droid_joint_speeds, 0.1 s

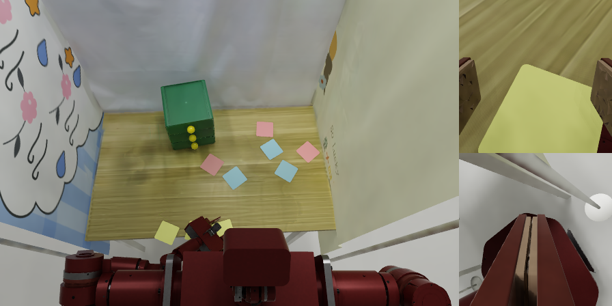R joints 17 -48 -78 -118 43 13 43, 53 -430 32, 52 18 -83, -49 -74 -46, 0. L joints 74 67 3 -117 24 59 -54, 232 63 55, 51 -59 -62, -76 -65 0, 56. Camera -1 53 1313, 40 -1 -92, 0 -100 1

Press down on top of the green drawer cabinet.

[0.64, -0.78, -0.78, -0.05, -0.88, -0.51, -0.09, 1.00, 0.00, 0.00, 0.00, 0.00, 0.00, 0.00, 0.00, 0.24]
